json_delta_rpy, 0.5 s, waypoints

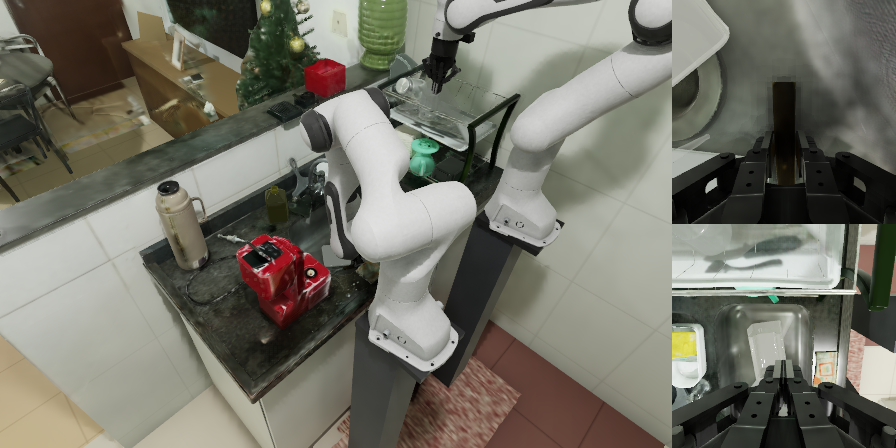R 345 -285 438, 0 1 -100, -100 -1 0, 1. L 340 48 -122, -7 -12 -99, -88 48 0, 17. Camera -295 760 1007, 52 -49 -70, -69 -72 0

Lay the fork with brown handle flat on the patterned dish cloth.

{"right": {"rotation": {"roll": 0.0, "pitch": 0.1, "yaw": 0.0}, "grip": 0.00}, "left": {"position": {"x": -2.0, "y": 1.1, "z": 18.0}, "grip": 0.00}}
